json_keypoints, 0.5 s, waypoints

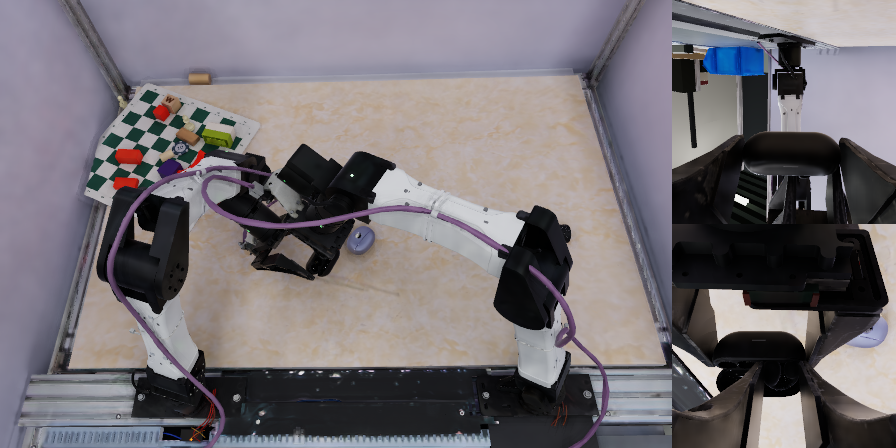R 232 61 149, 16 36 -92, 88 -47 -3, 26. L 221 75 121, -42 -70 -58, 87 -49 -3, 69. Camera -156 10 960, 47 3 -88, 0 -100 -4
{"right": {"points": [213.5, 18.0, 258.9, 212.0, 71.8, 149.2, 252.6, 50.5, 147.8]}, "left": {"points": [270.6, 159.2, 191.2, 259.2, 53.5, 120.1, 182.0, 97.3, 122.6]}}

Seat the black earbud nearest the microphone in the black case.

{"right": {"points": [213.5, 19.0, 258.8, 205.4, 76.3, 149.4, 259.2, 48.0, 147.5]}, "left": {"points": [270.7, 159.2, 191.1, 241.6, 63.6, 120.5, 200.1, 87.1, 121.9]}}
